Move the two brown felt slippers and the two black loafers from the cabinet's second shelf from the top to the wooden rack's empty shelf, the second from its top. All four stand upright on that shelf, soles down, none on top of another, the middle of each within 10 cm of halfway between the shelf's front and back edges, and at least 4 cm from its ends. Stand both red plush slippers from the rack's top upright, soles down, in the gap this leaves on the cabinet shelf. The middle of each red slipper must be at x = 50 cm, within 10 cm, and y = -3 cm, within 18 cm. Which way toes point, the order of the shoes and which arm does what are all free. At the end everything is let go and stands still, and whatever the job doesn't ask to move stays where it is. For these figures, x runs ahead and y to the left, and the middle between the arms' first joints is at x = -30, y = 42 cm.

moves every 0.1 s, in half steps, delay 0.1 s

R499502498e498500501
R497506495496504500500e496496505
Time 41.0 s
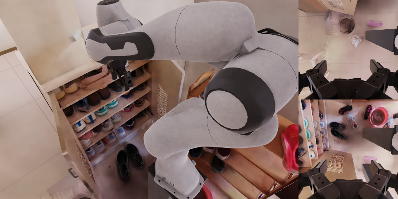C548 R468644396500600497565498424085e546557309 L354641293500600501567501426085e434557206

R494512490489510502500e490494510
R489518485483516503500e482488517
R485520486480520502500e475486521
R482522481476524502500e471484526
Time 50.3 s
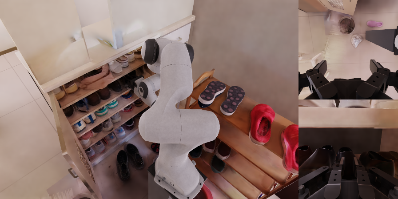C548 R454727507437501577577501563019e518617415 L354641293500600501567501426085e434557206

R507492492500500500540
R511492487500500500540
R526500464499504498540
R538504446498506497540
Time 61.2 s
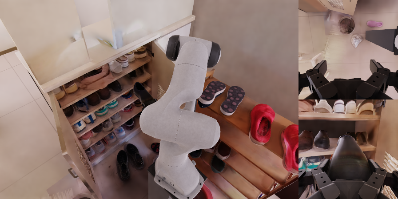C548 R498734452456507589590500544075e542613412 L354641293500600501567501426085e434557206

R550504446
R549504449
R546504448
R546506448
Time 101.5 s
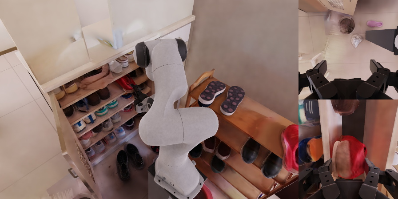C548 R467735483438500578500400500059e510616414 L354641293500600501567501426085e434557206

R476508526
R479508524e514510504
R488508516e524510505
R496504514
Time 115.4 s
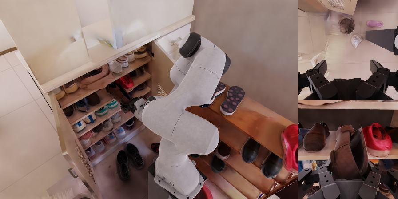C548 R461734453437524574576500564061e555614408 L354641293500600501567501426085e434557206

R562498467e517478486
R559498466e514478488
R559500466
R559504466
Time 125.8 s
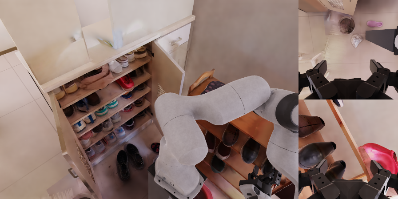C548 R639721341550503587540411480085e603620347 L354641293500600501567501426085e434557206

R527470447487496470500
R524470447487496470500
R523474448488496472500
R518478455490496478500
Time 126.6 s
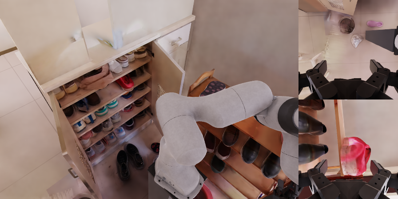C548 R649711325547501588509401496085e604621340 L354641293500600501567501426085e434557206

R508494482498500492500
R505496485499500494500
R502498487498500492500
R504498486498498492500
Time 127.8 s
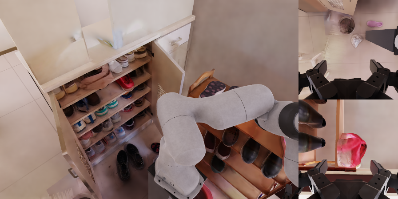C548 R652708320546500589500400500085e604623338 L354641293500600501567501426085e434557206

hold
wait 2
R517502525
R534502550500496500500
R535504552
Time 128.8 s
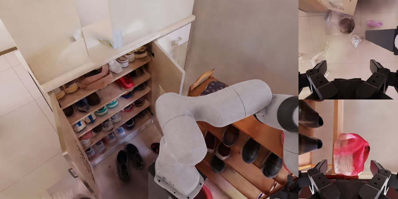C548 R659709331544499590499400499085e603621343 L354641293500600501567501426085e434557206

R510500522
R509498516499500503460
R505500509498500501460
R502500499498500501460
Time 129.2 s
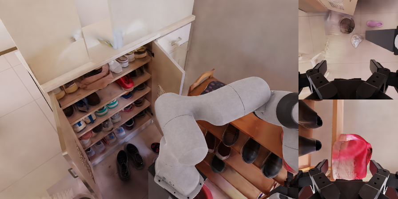C548 R661709335544500590500400500078e603620345 L354641293500600501567501426085e434557206

R498500497500500500460
R499500498500500500460
R500500500500500500460
R500498500500500500460
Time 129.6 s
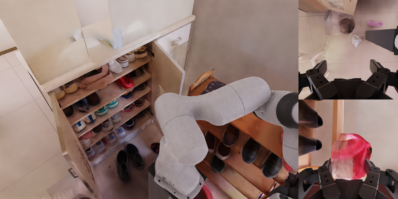C548 R661709335544500590500400500059e603620345 L354641293500600501567501426085e434557206

R500498500500500500460
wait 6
R499488498
R498474497
R497462495
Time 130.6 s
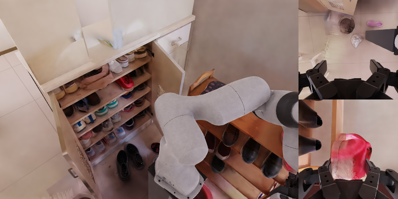C548 R661707335544500590500400500059e603618346 L354641293500600501567501426085e434557206

R495462496
R496480498
R497496499
R498504501
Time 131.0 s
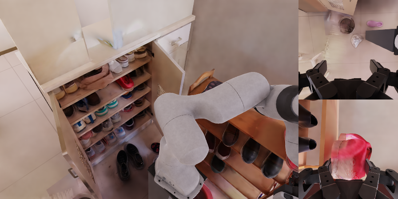C548 R660701334544500590500400500059e602614347 L354641293500600501567501426085e434557206

hold
hold
hold
R472494507500488500490
R443488517500478500490
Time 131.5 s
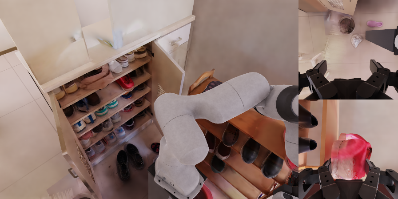C548 R659702334543500590500400500059e602615347 L354641293500600501567501426085e434557206

R442484515500478500490
R445484516500480500490
R439484522500476500490
R430482522500474500490
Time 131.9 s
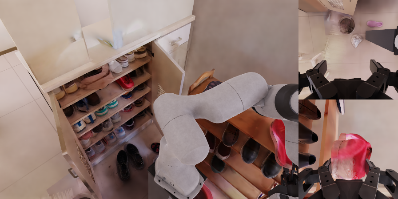C548 R648699338528499596500400499059e602616349 L354641293500600501567501426085e434557206

R433484520497474499490
R431482521499474498490
R434484522500474500490
R431486521500476500490
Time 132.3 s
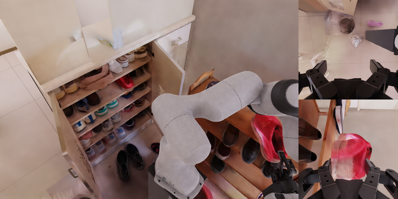C548 R632695343507499600500400499059e601618355 L354641293500600501567501426085e434557206

R430488522498476501490
R431486524498476501490
R433490527499478498490
R433494527500478500490
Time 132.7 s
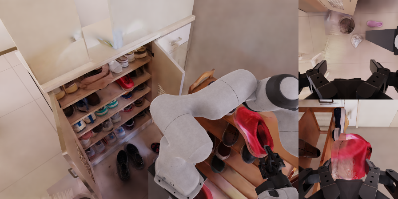C548 R620693347491500600500400500059e599620360 L354641293500600501567501426085e434557206

R432494526500478500490
R435496528499478498490
R435498531500480500490
R435500531500480500490e479508547
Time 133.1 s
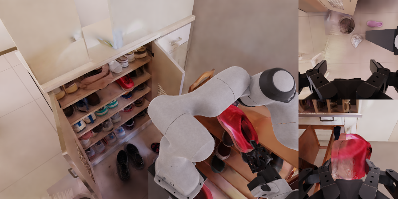C548 R606692353475500597500400500059e597621368 L354641293500600501567501426085e434557206

R436506533500482500490
R437508534499482498490
R438508536499484498490
R439508538500484500490
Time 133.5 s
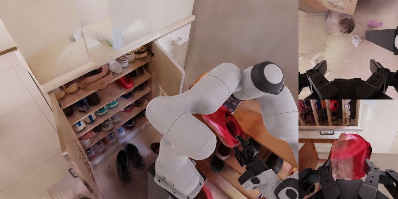C548 R592694360461500592500400500059e591622379 L354641293500600501567501426085e434557206

R441510539500486500490
R441512539500486500490
R442514540499488498490
R443514542499488498490
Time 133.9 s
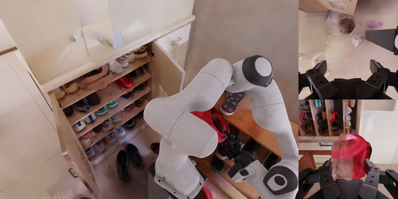C548 R581696367453499588500400500059e585622387 L354641293500600501567501426085e434557206

R446516543499490498490
R447516544500492500490e463482533
R445518545500492500490e464482530
R449518543498492501490
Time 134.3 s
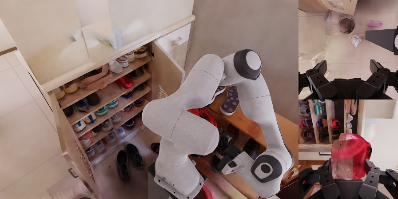C548 R570699376446499584500400499059e577621395 L354641293500600501567501426085e434557206

R449518543497492499490
R447518544499494498490
R447516544500494500490
R447518544500496500490
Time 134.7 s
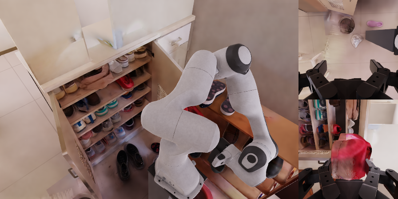C548 R558703386441499581500400499059e568618402 L354641293500600501567501426085e434557206

R450518545497496499490
R447518544497496499490
R447516544499494498490
R448518546
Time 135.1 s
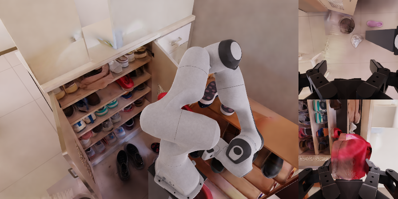C548 R548707394438500579500400500059e561616406 L354641293500600501567501426085e434557206

R449518543498498501490
R446516543498498501490
R446518543
R449518543499498498490
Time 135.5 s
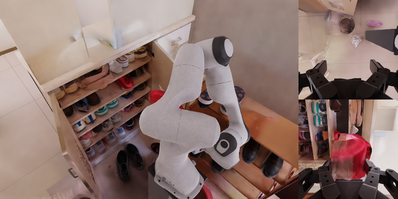C548 R538710403436499577500400499059e552614409 L354641293500600501567501426085e434557206

R446518543
R446518543497498499490
R445518541
R446518538
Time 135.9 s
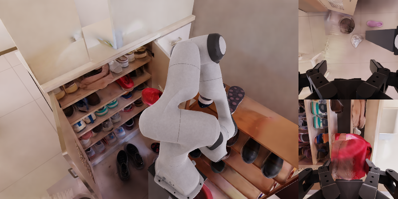C548 R525715413435500576500400500059e544611411 L354641293500600501567501426085e434557206

R446518538
R446518538
R444518539
R441518539
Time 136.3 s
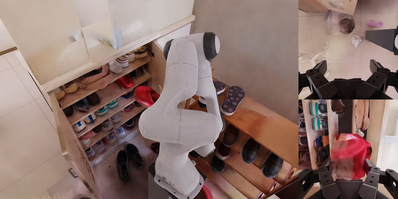C548 R515718420435500576500400500059e539610412 L354641293500600501567501426085e434557206

R442518536
R443518533
R442518531
R441518530
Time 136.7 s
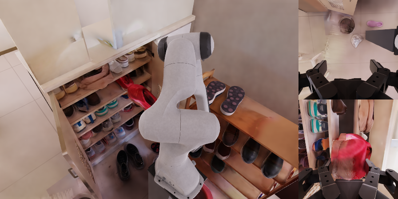C548 R503721427435500576500400500059e533609413 L354641293500600501567501426085e434557206

R439518531
R439518531
R439518531
R438518529
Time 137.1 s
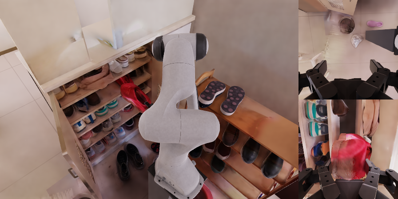C548 R490725434435500576500400500059e528609414 L354641293500600501567501426085e434557206

R439518531
R441518530e463510503
R442520531e462510501
R441520534
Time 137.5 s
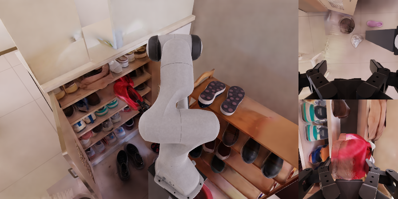C548 R478728440435500576500400500059e523610414 L354641293500600501567501426085e434557206

R442520536
R449518539
R450518541
R448518542
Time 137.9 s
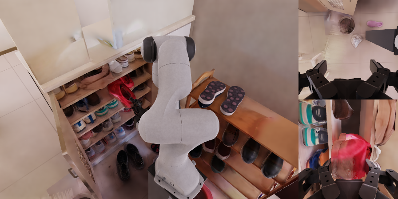C548 R467731448435500576500400500059e517612414 L354641293500600501567501426085e434557206

R447518544
R451516547
R454516548
R455514549
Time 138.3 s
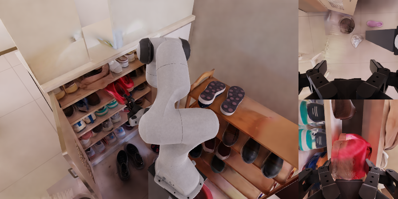C548 R456734458435500576500400500059e513614414 L354641293500600501567501426085e434557206

R459512545e500518504
R463508540e509516504
R474508531
R481508523
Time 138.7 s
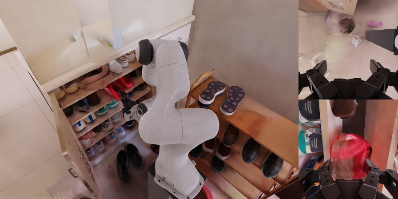C548 R448735468435500576500400500059e512617415 L354641293500600501567501426085e434557206

R481510516
R482508513e511516503
R485508511e518516503
R494506506
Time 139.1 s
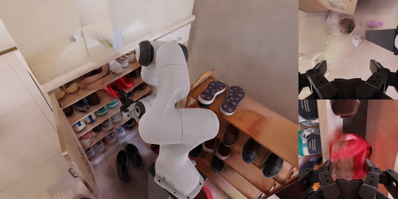C548 R444736472435500576500400500059e512619415 L354641293500600501567501426085e434557206

R498508504
R491512501
R489514504e509520504
R493512504e516520504
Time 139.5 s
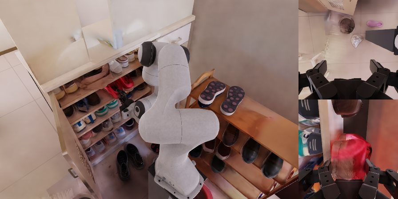C548 R443738473435500576500400500059e514621416 L354641293500600501567501426085e434557206

R500506500500500500526
R504502495500500500526
R498502492500498500526
R496504493500498500520
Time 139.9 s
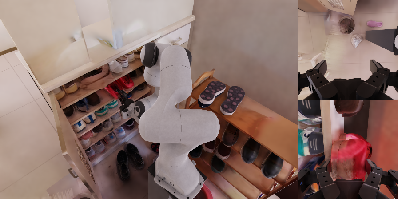C548 R443738473435500576500400500070e516623416 L354641293500600501567501426085e434557206

R498504497500500500512
R500504496
R500504496
hold
